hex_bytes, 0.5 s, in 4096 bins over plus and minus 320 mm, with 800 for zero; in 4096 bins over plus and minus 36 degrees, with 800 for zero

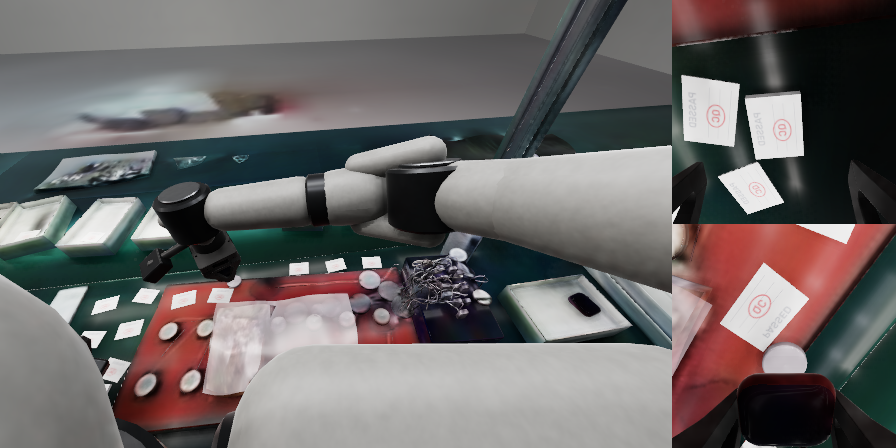R -231 435 295, -1 100 1, -59 -1 80, 43. L -428 468 92, -1 100 -1, -3 -1 -100, 73. Base. Camera 519, -1 72 70, 100 1 0

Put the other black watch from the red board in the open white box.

6B86A45D08448117FA9828008008008008008002E3800800800
